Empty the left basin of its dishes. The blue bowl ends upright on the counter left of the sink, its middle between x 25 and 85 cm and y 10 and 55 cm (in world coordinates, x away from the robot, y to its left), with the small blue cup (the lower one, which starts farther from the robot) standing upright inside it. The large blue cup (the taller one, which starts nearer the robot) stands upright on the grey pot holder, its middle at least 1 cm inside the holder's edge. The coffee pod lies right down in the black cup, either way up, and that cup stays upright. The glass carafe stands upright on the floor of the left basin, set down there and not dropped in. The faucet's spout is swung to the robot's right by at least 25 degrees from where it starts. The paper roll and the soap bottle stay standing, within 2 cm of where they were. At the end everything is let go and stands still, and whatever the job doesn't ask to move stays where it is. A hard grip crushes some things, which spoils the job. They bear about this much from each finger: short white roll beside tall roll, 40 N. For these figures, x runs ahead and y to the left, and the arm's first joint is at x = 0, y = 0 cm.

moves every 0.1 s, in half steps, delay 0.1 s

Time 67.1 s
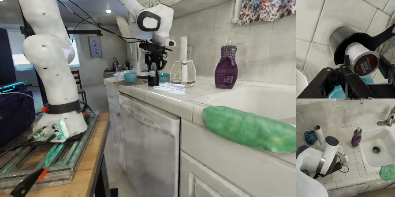C516 R509524474480592533420465548046e426410405

R493516495502496496490
R493512495502496496514
R492510497503496497512
R492508497503496497512
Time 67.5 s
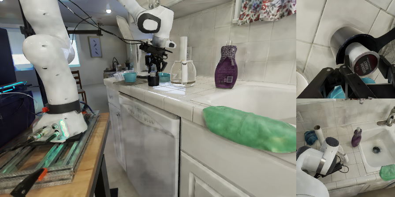C516 R509526474480592532420465549049e427410406

R492506497503496497506
R492506497503496497500
R492506497503496497500
R492506497
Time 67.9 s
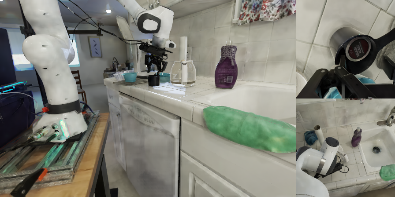C516 R509526474480592532419465548058e427410406

R493502498
R494498500
R496496501
R497494500
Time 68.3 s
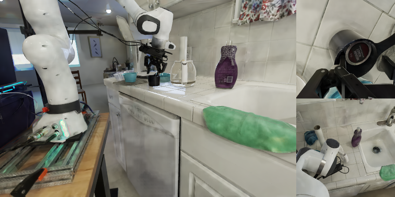C516 R508527474480592533419465547058e427410406

R497494500
R497496500
R500498500
hold
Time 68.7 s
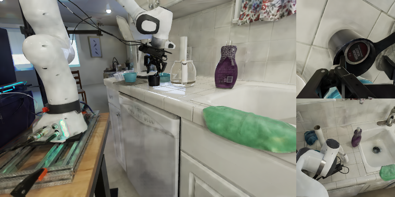C516 R508527474480592533419466547058e426410405

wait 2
R500470500
R500440500
R511414485499496496500
R521398469499492493500
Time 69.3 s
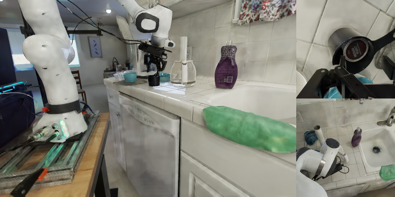C516 R509524474482592534418467546058e424409405

R544398435500486484507
R565406407500480479507
R589414386499474474512
R604420378496470471506
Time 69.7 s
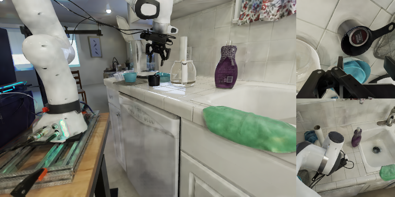C516 R516509466490593535412475541066e417409402

R620434388496468471510
R628446400495466473505
R625466421494470478507
R621484438496474483500
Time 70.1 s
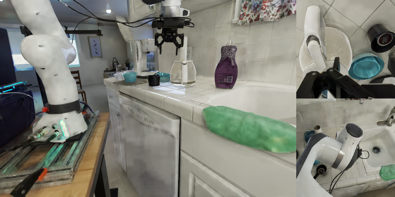C516 R532498450502594535404492528076e417408400

R602500459495480488500
R587508469495484491500
R564510482493490495500
R545508488493494498500
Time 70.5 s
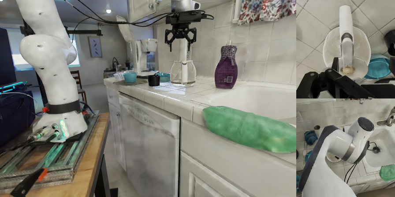C516 R544496444506593536402499519079e424409400

R531506489494496500500
R523506490494496500500
R521506490
R521506490
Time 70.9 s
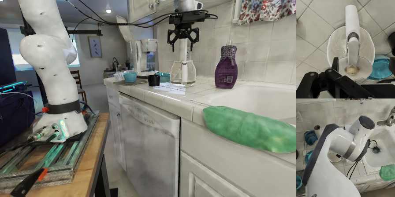C516 R546496444507593535402500518079e427409400

R519506491
R513506494
R506504495
hold
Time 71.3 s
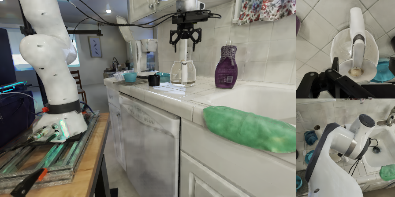C516 R549497443507594534401501517079e429410400

R494498500
R493496501
R491496502
R491498502
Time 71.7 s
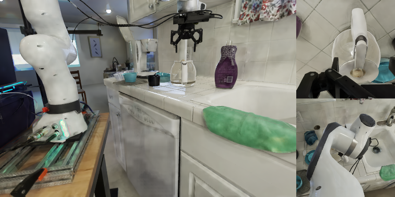C516 R550497442506594533401501517079e430410400

R493498501
R493498501
R494498500
R496498498
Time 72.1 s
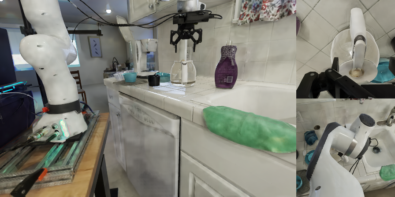C516 R549497443506594533401500516079e430410400

R496498498
R496498498
hold
hold
hold
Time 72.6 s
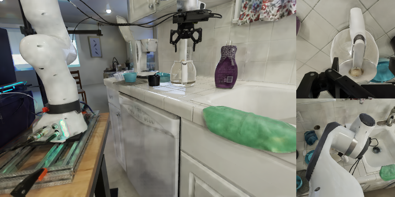C516 R549497443506594533401500516079e429410400

R497532503500500500485
R498562507500500500485
R502586514500500500482
R511598522502498499492
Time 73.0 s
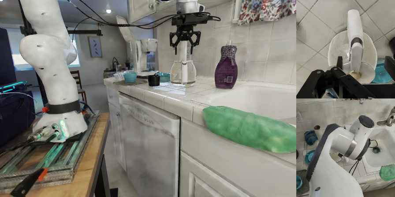C516 R547500443504594533401499516065e430410400

R517588525503498497495
R521574527
R521548524503500495460
R520528520505502493460
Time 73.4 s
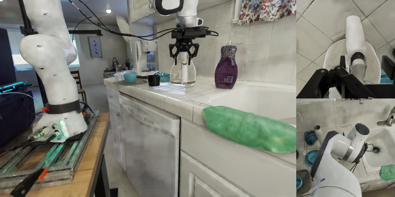C516 R547512444503595532401498515057e434411401

R519514518505502493460
R514508517506502495460
R512508516505500496463
R512508516505500496470
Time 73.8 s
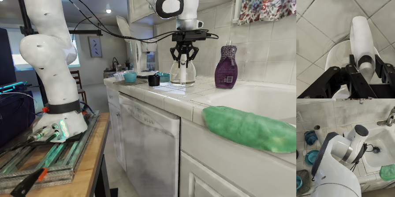C516 R548514445503595532401498516031e435411401

R512508516505500496470
R512508514505500496470
R508482509
R505456503
